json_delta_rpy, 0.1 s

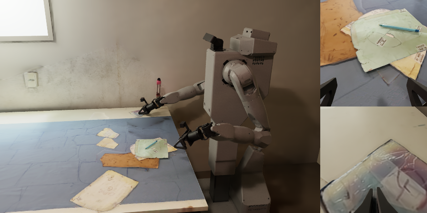R 582 -465 15, 80 -27 -53, -31 -95 0, 5. L 382 295 112, 73 -41 -54, -49 -87 0, 90. Base. Head 0 60. Camera 647 1763 884, -10 -93 -34, -99 11 0

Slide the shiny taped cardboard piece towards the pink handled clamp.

{"right": {"position": {"x": -8.0, "y": -0.4, "z": 0.0}, "rotation": {"roll": 0.1, "pitch": 0.1, "yaw": -0.3}, "grip": 0.07}}
